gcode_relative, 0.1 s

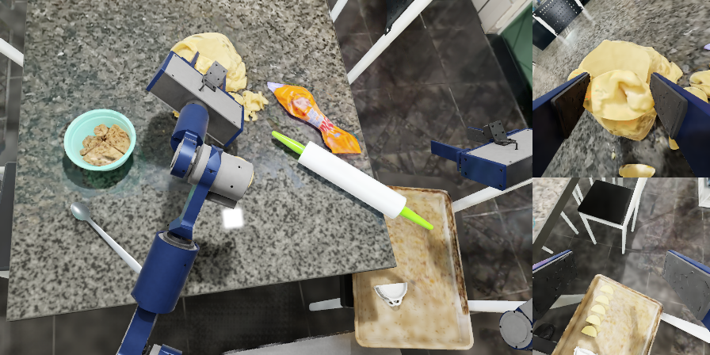R 561 -291 62, 63 16 -76, 25 -97 0, 84. L 742 184 79, 83 -17 -54, -46 -75 -47, 56. Camera 290 222 695, 34 -18 -92, -15 -98 13

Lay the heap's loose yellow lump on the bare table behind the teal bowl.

T1 G91 G1 X0.0 Y0.0 Z0.0 A0.0 B0.0 C0.0 S83.7
T2 G91 G1 X-0.8 Y0.8 Z3.7 A-0.1 B-0.1 C0.0 S51.9
